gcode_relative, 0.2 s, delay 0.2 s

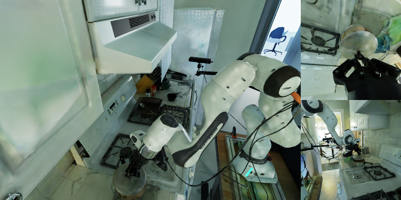R 599 322 148, 47 20 -86, -34 94 3, 21. Camera 392 683 803, 23 -81 -54, -96 -27 0

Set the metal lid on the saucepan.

G91 G1 X1.9 Y0.4 Z-11.4 A0.6 B-1.4 C0.0 S0.0
